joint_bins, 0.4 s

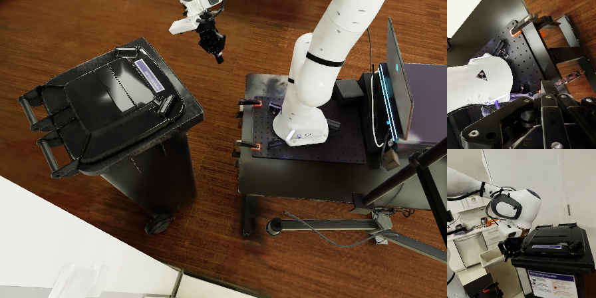R joints 0 -12 -28 -134 6 90 96, 296 -109 286, -41 41 -81, 69 -44 -57, 0. Camera 229 645 1049, 3 -46 -89, -100 -6 -1

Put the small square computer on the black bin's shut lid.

115 136 111 127 126 116 111 1
